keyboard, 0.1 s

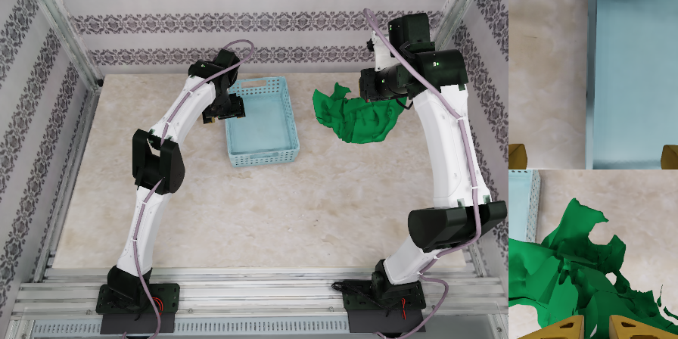R 256 602 554, -8 80 59, 99 -1 15, 12. L -92 839 659, 6 96 27, 99 -10 13, 67. Camera 944, -1 87 50, 100 1 0

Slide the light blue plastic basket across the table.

R> x12
